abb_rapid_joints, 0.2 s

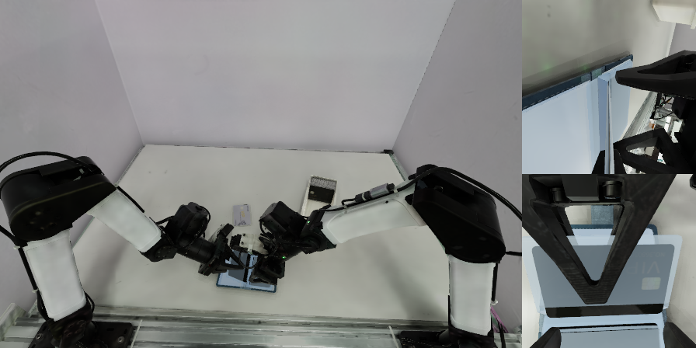R joints 63 115 66 -8 -12 -18, 182 31 29, 6 57 -82, 99 -11 0, 74. L joints -43 104 30 31 42 -60, 178 76 33, -8 -85 -52, -2 -52 86, 3. Camera -183 19 664, 76 0 -65, 2 -100 2
T_ROB_R: MoveAbsJ [63.0,114.7,65.6,-8.4,-11.7,-17.6], vmax, fine, tool0;
T_ROB_R: g_MoveTo 74.1;
T_ROB_L: MoveAbsJ [-43.0,104.3,30.0,30.7,42.2,-59.9], vmax, fine, tool0;
T_ROB_L: g_MoveTo 2.8;

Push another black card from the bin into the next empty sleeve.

T_ROB_R: MoveAbsJ [63.0,114.6,65.1,-8.5,-11.6,-17.5], vmax, fine, tool0;
T_ROB_R: g_MoveTo 73.5;
T_ROB_L: MoveAbsJ [-43.0,103.8,30.3,31.6,42.8,-59.8], vmax, fine, tool0;
T_ROB_L: g_MoveTo 0.0;
